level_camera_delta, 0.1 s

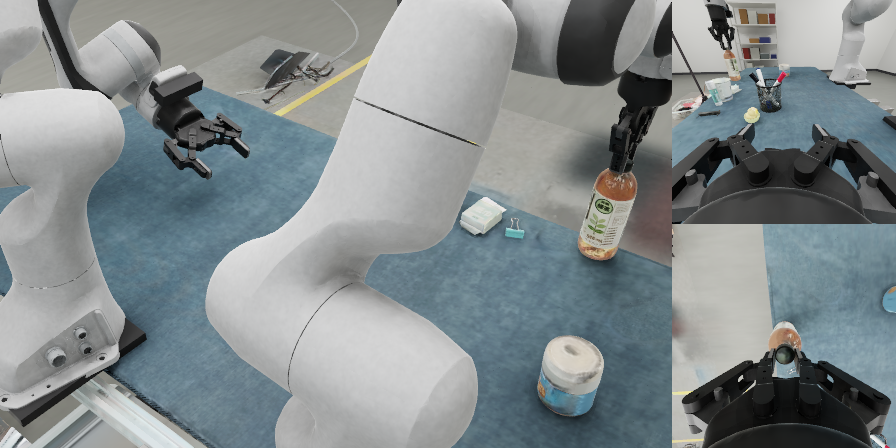R 460 574 917, 0 100 0, -65 0 -76, 28. L -194 665 1038, 72 34 -61, -65 1 -76, 85. Camera 766, 0 61 79, 100 0 0

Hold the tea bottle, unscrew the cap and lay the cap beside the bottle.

R499485499500500500472 L500500500500500500501
